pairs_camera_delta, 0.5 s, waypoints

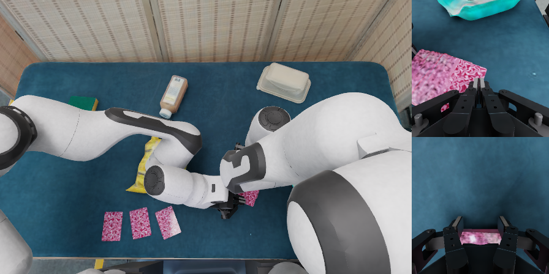R 155 78 898, 2 36 93, 94 30 -14, 51. L 105 198 844, 69 30 66, -4 93 -38, 1. Camera 882, -2 -37 -93

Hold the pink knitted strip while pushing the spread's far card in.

R: position x=-5 y=+16 z=-6 rotation rx=-0.4 ry=-0.1 rz=+0.0 grip=-1 | L: position x=-1 y=+1 z=+4 rotation rx=+0.1 ry=-0.4 rz=+0.2 grip=-1
